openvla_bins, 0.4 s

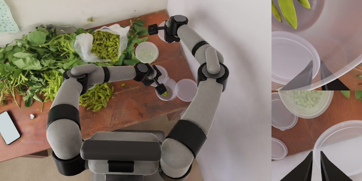R 164 -242 1148, 0 29 96, 3 -96 29, 13. L 67 -48 1241, -1 29 96, -81 56 -18, 13. Camera 1186, 1 -29 -96

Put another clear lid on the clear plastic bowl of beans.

128 128 128 128 128 128 0 116 134 121 128 128 128 0
